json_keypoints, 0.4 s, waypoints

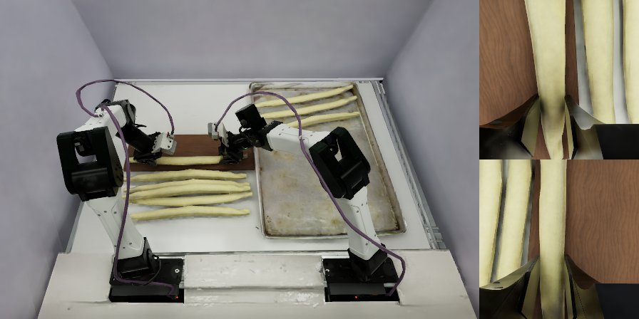R 366 102 44, -4 83 -56, 100 7 3, 27. L 365 326 39, -2 -47 -88, -100 8 -2, 27. Camera -109 45 859, 50 -1 -87, -1 -100 1
{"right": {"points": [371.1, 2.9, 111.3, 342.5, 100.3, 43.2, 389.1, 103.8, 44.6]}, "left": {"points": [367.1, 382.5, 144.4, 341.0, 327.5, 38.3, 388.3, 323.8, 39.2]}}

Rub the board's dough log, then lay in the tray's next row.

{"right": {"points": [371.6, 4.7, 112.2, 349.2, 103.6, 46.0, 381.2, 106.1, 46.7]}, "left": {"points": [365.6, 383.1, 145.5, 346.2, 327.3, 39.8, 378.3, 325.1, 39.9]}}
